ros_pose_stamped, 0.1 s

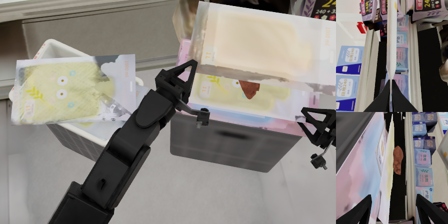R 512 -306 519, 55 83 -8, 4 6 100, 57. L 543 -2 725, 83 -56 3, 1 -4 -100, 1. Camera 109 37 1542, 37 1 -93, 3 -100 0
right_pose: {position: {x: 0.5118, y: -0.3065, z: 0.5194}, orientation: {x: 0.209, y: 0.703, z: 0.651, w: 0.196}}
right_gripper: {position: 0.0573}
left_pose: {position: {x: 0.5430, y: -0.0020, z: 0.7254}, orientation: {x: -0.335, y: 0.612, z: -0.638, w: 0.326}}
left_gripper: {position: 0.0014}

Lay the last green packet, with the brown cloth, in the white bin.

right_pose: {position: {x: 0.5184, y: -0.2981, z: 0.5182}, orientation: {x: 0.212, y: 0.703, z: 0.650, w: 0.195}}
right_gripper: {position: 0.0582}
left_pose: {position: {x: 0.5428, y: -0.0022, z: 0.7252}, orientation: {x: -0.334, y: 0.612, z: -0.638, w: 0.327}}
left_gripper: {position: 0.0000}
